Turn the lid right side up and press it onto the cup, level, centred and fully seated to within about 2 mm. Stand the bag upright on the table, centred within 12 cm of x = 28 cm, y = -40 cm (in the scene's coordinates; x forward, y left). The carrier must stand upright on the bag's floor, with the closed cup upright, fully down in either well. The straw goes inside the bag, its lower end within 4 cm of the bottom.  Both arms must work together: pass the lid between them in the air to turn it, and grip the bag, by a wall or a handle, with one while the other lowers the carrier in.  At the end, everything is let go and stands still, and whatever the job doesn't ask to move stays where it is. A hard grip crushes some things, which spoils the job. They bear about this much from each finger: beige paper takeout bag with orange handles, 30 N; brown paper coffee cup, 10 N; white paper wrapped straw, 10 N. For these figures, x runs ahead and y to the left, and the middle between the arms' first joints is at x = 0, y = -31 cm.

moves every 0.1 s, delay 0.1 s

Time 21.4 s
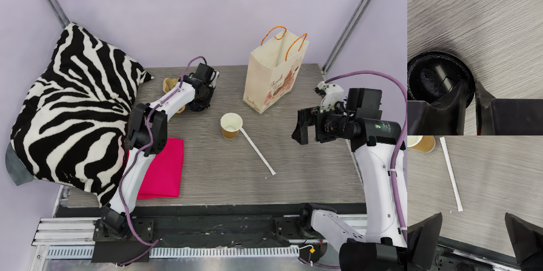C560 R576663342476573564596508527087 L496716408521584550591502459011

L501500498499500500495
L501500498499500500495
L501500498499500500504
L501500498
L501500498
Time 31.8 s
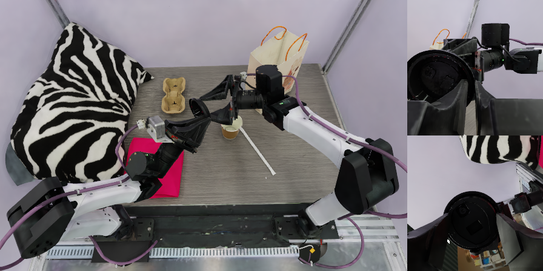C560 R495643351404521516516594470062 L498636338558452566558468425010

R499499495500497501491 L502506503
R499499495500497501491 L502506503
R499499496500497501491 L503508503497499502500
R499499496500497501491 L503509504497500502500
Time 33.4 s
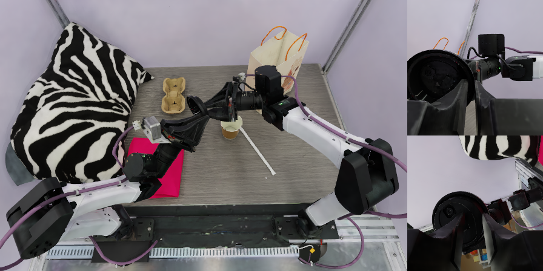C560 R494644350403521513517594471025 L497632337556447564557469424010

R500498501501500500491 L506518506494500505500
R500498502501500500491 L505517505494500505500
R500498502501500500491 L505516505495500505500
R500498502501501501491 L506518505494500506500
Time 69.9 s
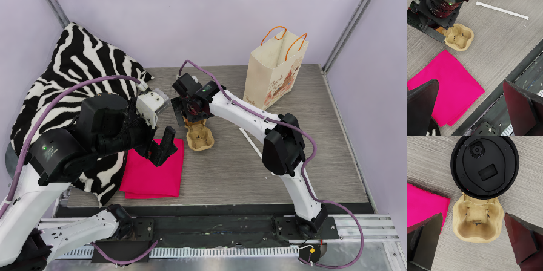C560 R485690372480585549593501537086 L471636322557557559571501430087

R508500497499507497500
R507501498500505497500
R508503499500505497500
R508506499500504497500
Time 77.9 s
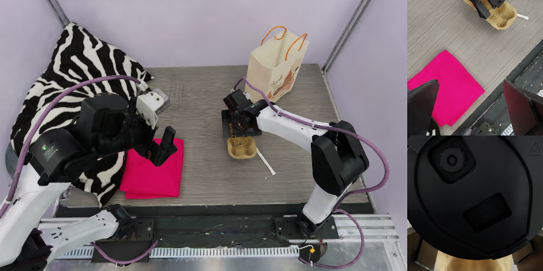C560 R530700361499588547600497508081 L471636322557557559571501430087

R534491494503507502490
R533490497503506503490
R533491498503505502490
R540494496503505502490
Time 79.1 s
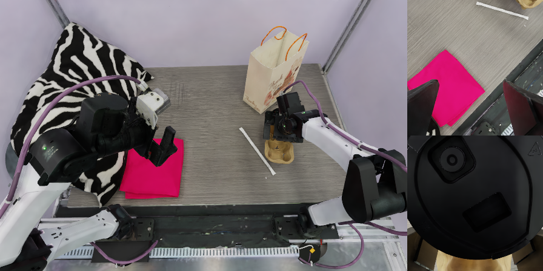C560 R567699357507588548599498489081 L471636322557557559571501430087

R534495506
R533495506503499500490
R533496507503498500490
R540498507503499500490
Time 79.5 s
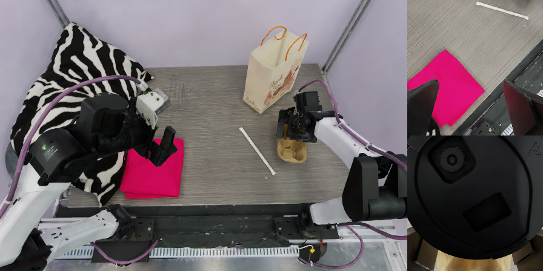C560 R580700358509588547599498485081 L471636322557557559571501430087

R534498506
R524510506502498500490
R516522506502497500490
R508530506501497500490
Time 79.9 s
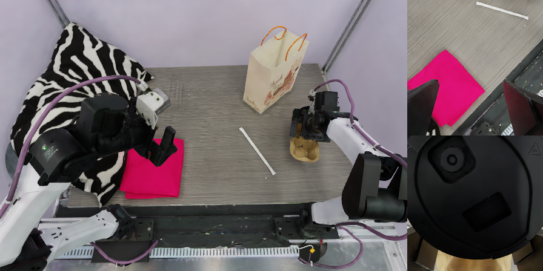C560 R591700358511587549598498482081 L471636322557557559571501430087

R505533506
R501522510503498500490
R501513512504498500490
R501504512504499500490
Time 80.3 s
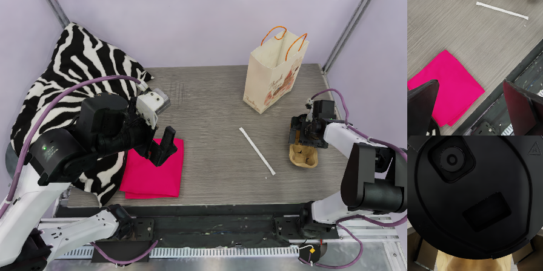C560 R593710357510588546599498484081 L471636322557557559571501430087

R501501510504499500490
R501500507502499500514
R500501504501499500507
R500501504501500501506
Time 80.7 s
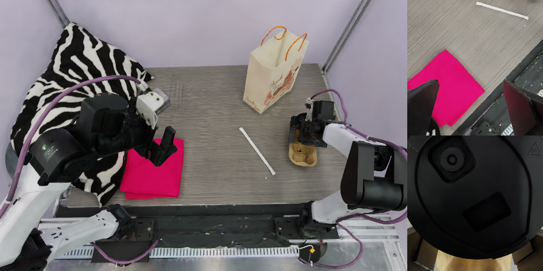C560 R593711359510587549599498484083 L471636322557557559571501430087

R500501504
R500501503
hold
hold
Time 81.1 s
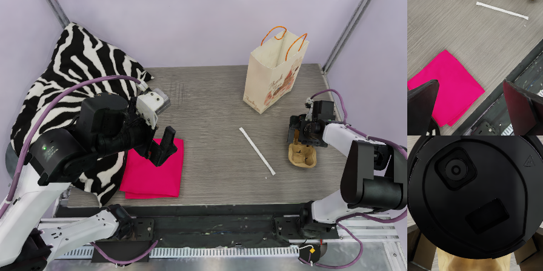C560 R593711359509586549599498484086 L471636322557557559571501430087

hold
R500494501
R500489501
R500474499
R500460497
R495443492502501499500
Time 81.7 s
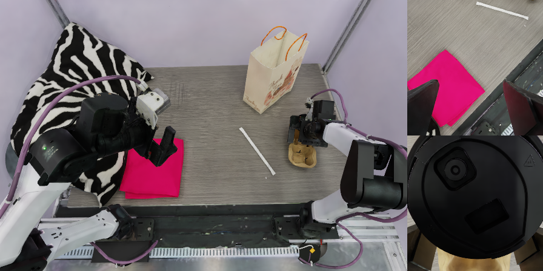C560 R593710359509587549599499484086 L471636322557557559571501430087

R491434486503502498500
R477434479504506496500
R466437475504510495500
R455440474505515493492
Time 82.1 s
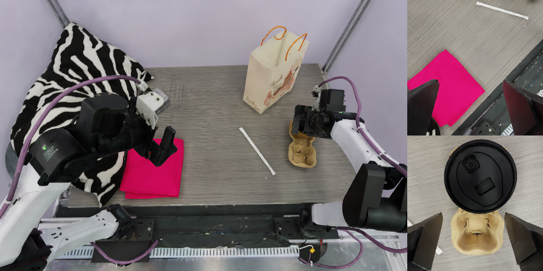C560 R589691359510582556599498484086 L471636322557557559571501430087

R456441473507520492492
R460440474509524490484
R465439473510527489484
R472440478511529488484
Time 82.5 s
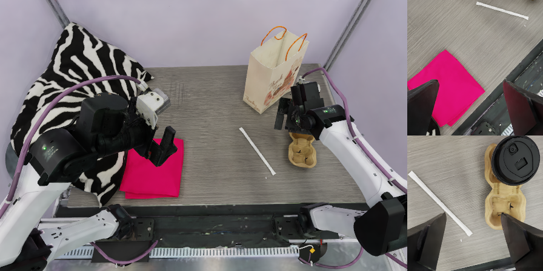C560 R569673355518577562597496478072 L471636322557557559571501430087

R479443484512530487484
R492454503513530486484
R502459518514528485485
R513466530514524486492
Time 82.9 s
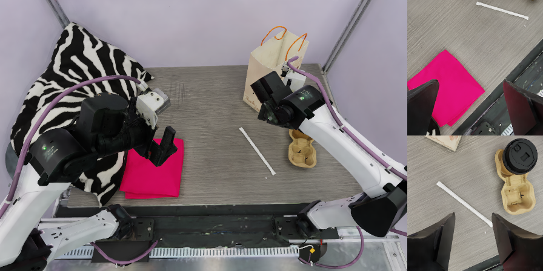C560 R555657355533568565591494460049 L471636322557557559571501430087

R518469534514520487500
R518472535514515489500
R518475527512512490500
R516475530512511490500
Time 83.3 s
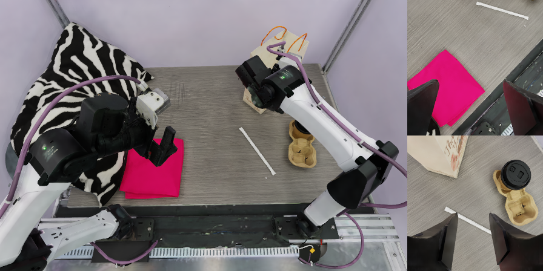C560 R554651366548559565583493445044 L471636322557557559571501430087

R512473535512511491500
R510472542514511491500
R511476534512510491500
R512477528511509491500
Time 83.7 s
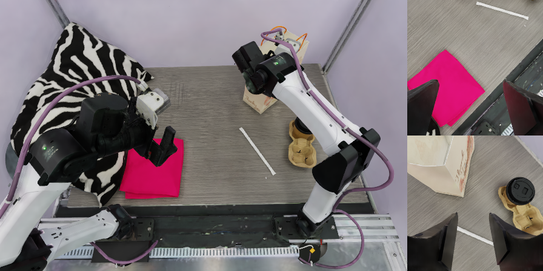C560 R555647378555551566579496438044 L471636322557557559571501430087

R511475524510508491500
R511474524510508491500
R511478521508508491500
R511482516506507491500
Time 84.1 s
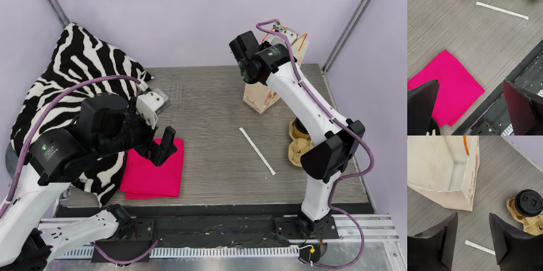C560 R554643387559545567575499434044 L471636322557557559571501430087

R511483510505506492500
R513484505504506492500
R513484504504506492500
R512485504504505492500
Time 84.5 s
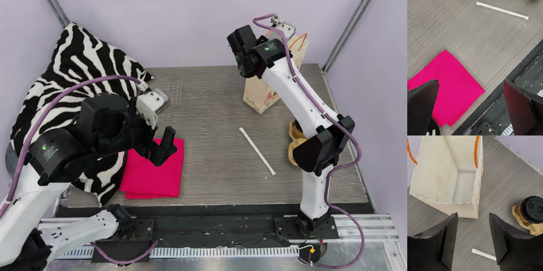C560 R554641393561541567574501432044 L471636322557557559571501430087

R512487504503505492500
R511487504503505492500
R510486504503505493500
R510487500503505493500
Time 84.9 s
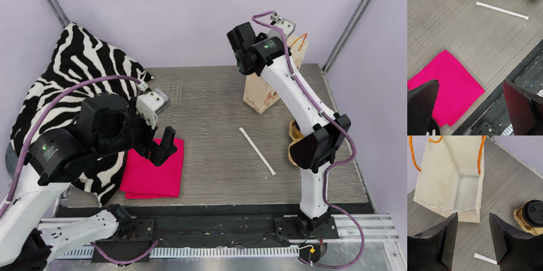C560 R554640395563539567573502431044 L471636322557557559571501430087

R511489497502505493500
R512490494501504493500
R511490494501504493500
R511491494501504493500
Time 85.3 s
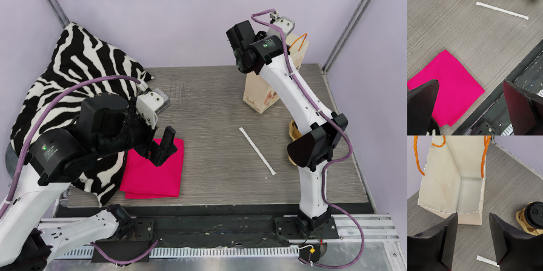C560 R554640396563538567572502431044 L471636322557557559571501430087

R510491494501504494500
R508493495500503496500
R505495495500502497500
R503497497
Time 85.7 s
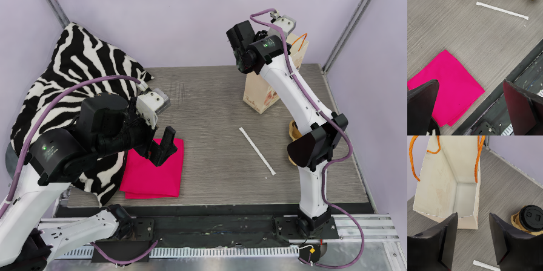C560 R556638395567534566570500429044 L471636322557557559571501430087

hold
hold
R499502500
R499502500
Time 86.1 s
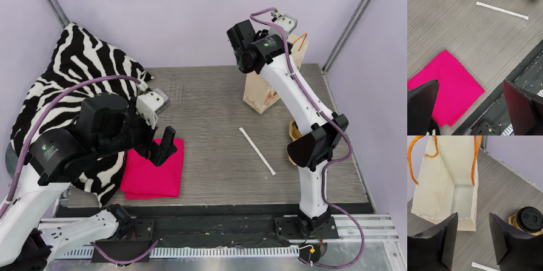C560 R557637395568533565570499428044 L471636322557557559571501430087

R499502500
R499502500
R499502500
R499502500
R499502500
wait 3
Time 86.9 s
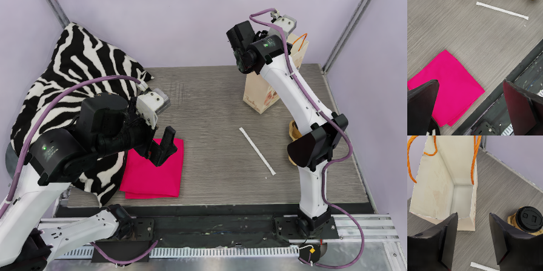C560 R557638395568533565570498428044 L471636322557557559571501430087

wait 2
R502501504
R505504507499499502500
R513508515
R519510521500499503500
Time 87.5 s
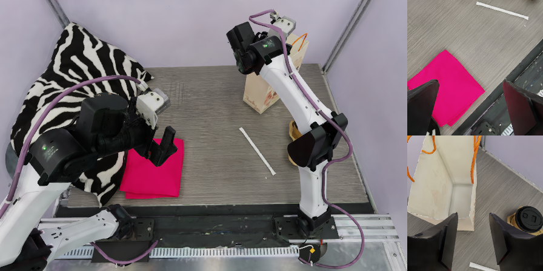C560 R558639396569534564569496428044 L471636322557557559571501430087

R514506518501499503500
R511501518502498504500
R506497517504497505500
R505499516503496504500
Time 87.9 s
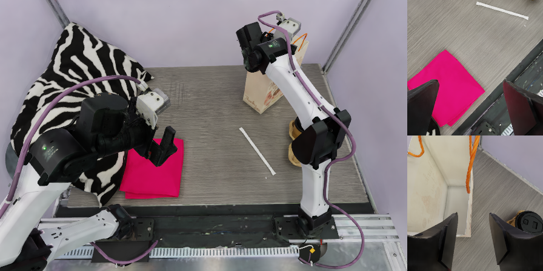C560 R564644400570536562568495427044 L471636322557557559571501430087

R506504513502497503500
R504502510503497503500
R501497508504497503500
R500494506505498504500
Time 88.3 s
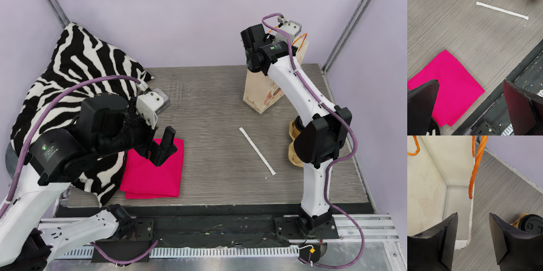C560 R566650403569538562569493428044 L471636322557557559571501430087

R500492506505498504500
R501494505505499503500
R501494504504499503500
R501495504504498503500
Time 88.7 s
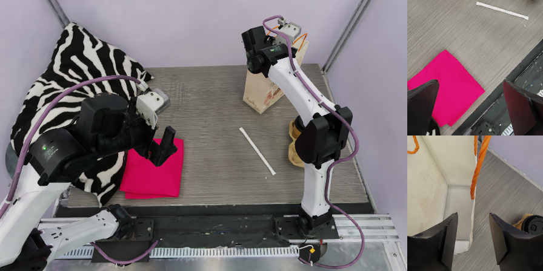C560 R567652404568538563569494428044 L471636322557557559571501430087

R501494503504498503500
R501494503504498502500
R499492503504498502500
R499492503503498502494
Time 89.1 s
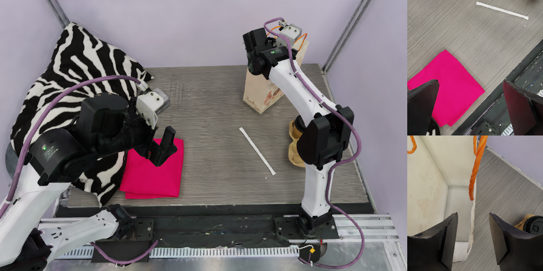C560 R567653405568537563569496428044 L471636322557557559571501430087

R499491502503499502494
R499491501502499502488
R499491501502499502488
R499491501502499502488
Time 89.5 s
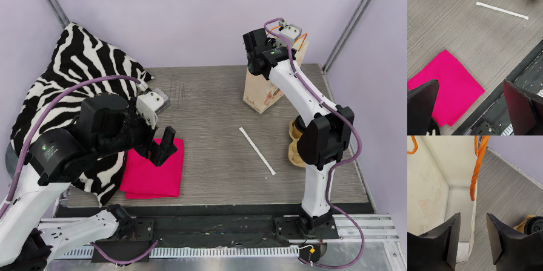C560 R567653405568537563569496428033 L471636322557557559571501430087

R499492501502499502488
R500491501502499501488
R500492501502500501488
R500493501502500501490
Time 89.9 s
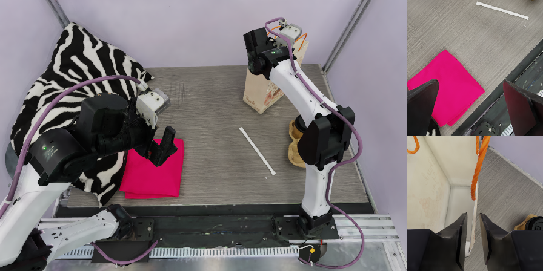C560 R567652405567538564570497429016 L471636322557557559571501430087

R500496501502500501492
R500500500500500500494
R500502500500500500495
R500503501
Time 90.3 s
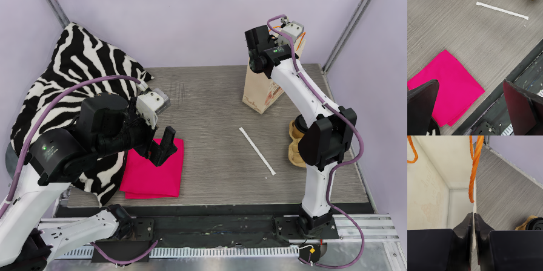C560 R567650405566537565570499429003 L471636322557557559571501430087

R500503501
R500503500
R500503501
R500503500500500500504
R500503500
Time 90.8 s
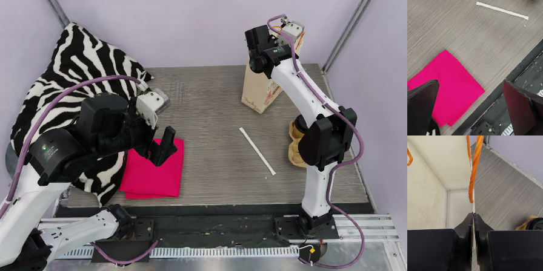C560 R567650405566537565570499429002 L471636322557557559571501430087

R500503500
R500502500
R500503500
R500503500
R500502500
R500503500
R500502500
R500502500
R500502500
R500502500
R500502500
R500502500
R500502500
R500502500
R500502500
R500502500
hold
R500502500
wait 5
R500496499
R500491499
R500479498499499499500
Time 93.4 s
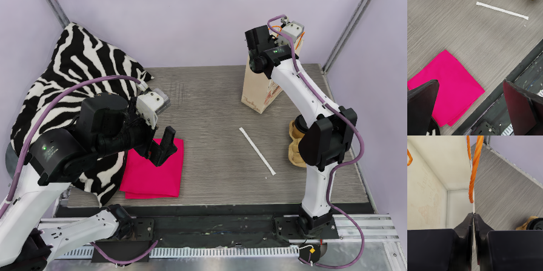C560 R567650405566537565571499429002 L471636322557557559571501430087

R499467496500498499500
R494464489501492500500
R490467481501487500500
R483477471500480499500
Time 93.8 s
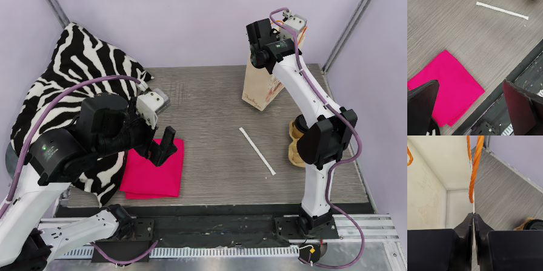C560 R567645405566537566571497430002 L471636322557557559571501430087

R479473467503474501500
R471468467507470503500
R467467470508468505500
R465471473508467505500
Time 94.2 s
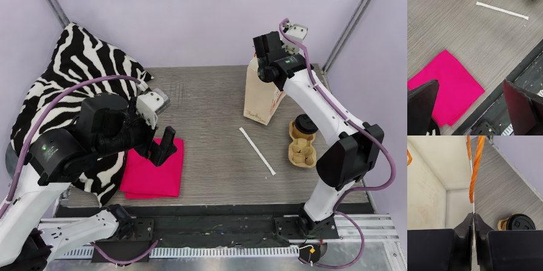C560 R565645392553541574583492445002 L471636322557557559571501430087

R464476475507467504500
R463479473507466503500
R463478473507466503500
R463477471507466503500
